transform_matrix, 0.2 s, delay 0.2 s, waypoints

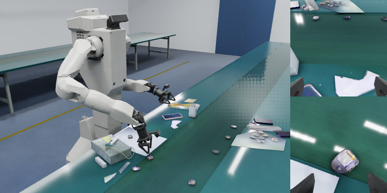R 600 -285 56, 31 13 -94, 37 -93 0, 65. L 445 263 162, 93 3 -38, 4 -100 0, 89. Camera 1376 -1436 904, -54 77 -34, 82 57 0
right matrix: 0.874 0.371 0.313 0.600 0.349 -0.929 0.127 -0.285 0.338 -0.002 -0.941 0.056; gripper: 0.065
left matrix: 0.376 0.037 0.926 0.445 0.018 -0.999 0.033 0.263 0.926 0.004 -0.376 0.162; gripper: 0.089

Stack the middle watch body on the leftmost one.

right matrix: 0.873 0.360 0.330 0.610 0.338 -0.933 0.124 -0.290 0.352 0.003 -0.936 0.048; gripper: 0.067
